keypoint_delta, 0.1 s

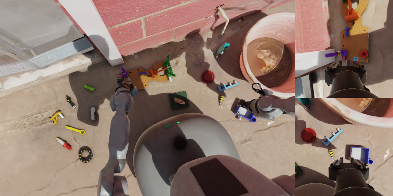R 539 1049 16, 6 100 4, 92 -5 -38, 26. L -160 1075 173, -16 85 50, 25 53 -81, 18. Camera 1142, 0 100 5, 100 0 0

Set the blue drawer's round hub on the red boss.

R512496499505500495496500496 L500500500499498504501502497
